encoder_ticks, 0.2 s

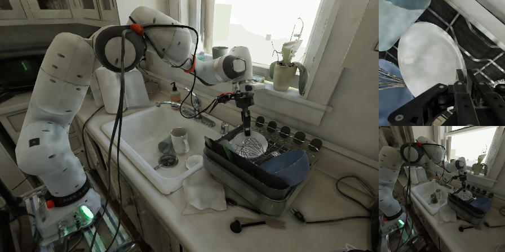R joints -13 32 -5 -85 -25 112 50, 627 -300 124, -19 -40 -90, 79 48 -38, 5. Camera 4 -594 575, 58 61 -54, 72 -69 0
1896,2417,1993,1082,1762,3322,2617,5

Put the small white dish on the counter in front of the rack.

1896,2420,1996,1089,1763,3313,2618,0
